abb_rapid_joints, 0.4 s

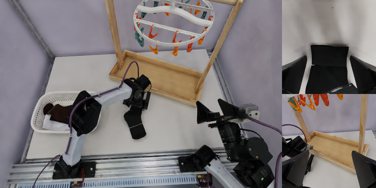R joints 34 5 44 -29 26 6, 152 -285 351, 98 13 18, 16 -97 -17, 86. L joints -45 127 97 -45 -8 -26, 327 -9 16, 29 -8 -95, -31 -95 -1, 85. Camera -126 -29 888, 52 -1 -85, -5 -100 -2
T_ROB_R: MoveAbsJ [33.8,5.0,44.2,-29.0,25.6,5.6], vmax, fine, tool0;
T_ROB_R: g_MoveTo 85.8;
T_ROB_L: MoveAbsJ [-45.0,126.6,96.6,-45.4,-8.1,-26.4], vmax, fine, tool0;
T_ROB_L: g_MoveTo 85.2;

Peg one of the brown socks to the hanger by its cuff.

T_ROB_L: MoveAbsJ [-49.0,110.5,86.1,-43.4,-13.9,-28.9], vmax, fine, tool0;
T_ROB_L: g_MoveTo 85.8;
